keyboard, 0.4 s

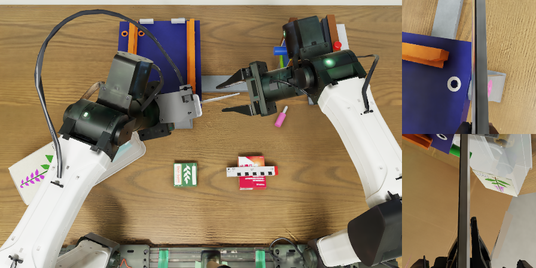R 54 620 292, -85 52 0, 22 36 -91, 42. L -58 645 279, 42 80 43, 22 37 -90, 3. Camera 890, 1 94 33, 100 -1 0

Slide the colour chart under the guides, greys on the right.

R> d14 r9 w1 L> x2
